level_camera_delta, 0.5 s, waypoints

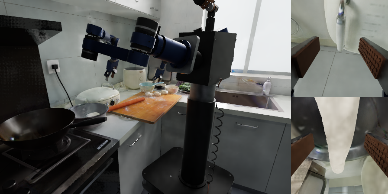R 114 436 1779, -28 90 34, -77 0 -64, 69. L -295 284 1312, -31 85 42, -55 21 -81, 57. Camera 490, 0 32 95, 100 0 0

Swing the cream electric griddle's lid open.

R499445500500500500501 L500500500500500500501
